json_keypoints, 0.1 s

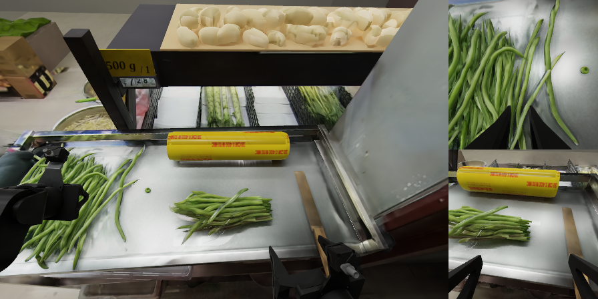R 438 -329 128, 87 14 -48, 16 -99 0, 99. L 569 142 89, 50 3 -87, -5 -100 -7, 21. Camera 367 -176 523, 61 -5 -79, -4 -100 3
{"right": {"points": [334.1, -345.8, 185.3, 429.0, -270.5, 128.2, 447.6, -387.9, 128.2]}, "left": {"points": [509.7, 138.5, 193.2, 568.1, 121.9, 87.7, 570.1, 163.1, 90.4]}}

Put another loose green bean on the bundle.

{"right": {"points": [334.2, -345.7, 185.4, 428.9, -269.9, 128.1, 447.8, -388.4, 128.1]}, "left": {"points": [509.3, 157.6, 180.5, 568.2, 144.9, 74.6, 568.8, 186.3, 78.1]}}
